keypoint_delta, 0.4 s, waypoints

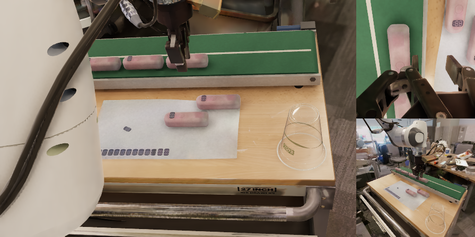R -87 605 747, -1 100 -1, -15 -1 -99, 41. Camera 697, -12 72 68, 99 16 0

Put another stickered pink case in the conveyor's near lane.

R494501438501499506501499497
